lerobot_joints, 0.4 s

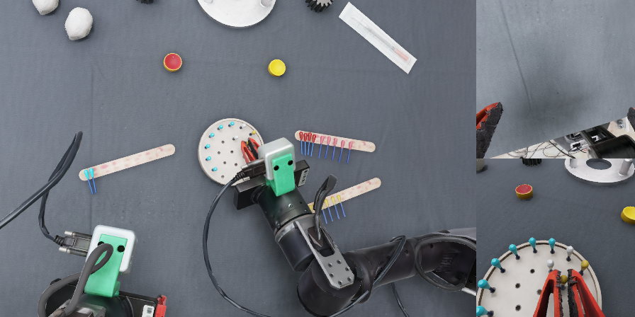R joints -12 160 -60 -113 -85 77, 381 5 41, 82 28 -50, 32 -95 0, 4. L joints -14 125 -19 38 86 -91, 198 193 122, 11 -23 -97, -23 -95 20, 99. Camera 300 191 719, 9 -24 -97, -3 -97 24
{"right_j1.pos": -12.1, "right_j2.pos": 160.5, "right_j3.pos": -59.6, "right_j4.pos": -112.9, "right_j5.pos": -85.4, "right_j6.pos": 77.1, "right_grip.pos": 4, "left_j1.pos": -14.0, "left_j2.pos": 124.6, "left_j3.pos": -18.6, "left_j4.pos": 37.8, "left_j5.pos": 86.4, "left_j6.pos": -91.4, "left_grip.pos": 100}

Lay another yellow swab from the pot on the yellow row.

{"right_j1.pos": -10.7, "right_j2.pos": 160.5, "right_j3.pos": -57.1, "right_j4.pos": -111.7, "right_j5.pos": -87.7, "right_j6.pos": 76.5, "right_grip.pos": 0, "left_j1.pos": -14.0, "left_j2.pos": 124.6, "left_j3.pos": -18.6, "left_j4.pos": 37.8, "left_j5.pos": 86.4, "left_j6.pos": -91.4, "left_grip.pos": 100}
